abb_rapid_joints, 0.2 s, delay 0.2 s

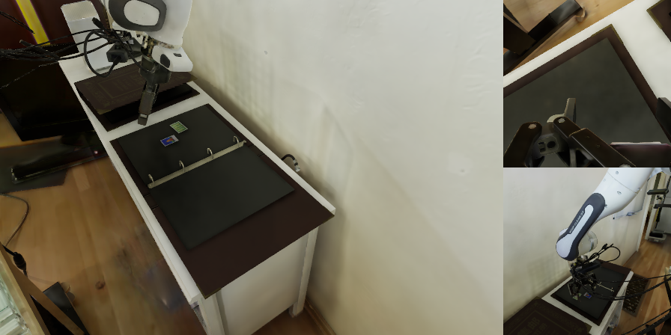R joints 33 49 -24 -106 39 123 25, 491 133 74, -40 17 -90, 63 76 -14, 80. Camera 182 -589 570, 50 52 -69, 70 -72 -3
MoveAbsJ [32.8,49.0,-23.9,-106.5,39.0,122.8,25.0], vmax, fine, tool0;
g_MoveTo 80.4;

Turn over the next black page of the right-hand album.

MoveAbsJ [31.7,55.8,-21.7,-100.0,39.7,121.9,26.8], vmax, fine, tool0;
g_MoveTo 79.8;
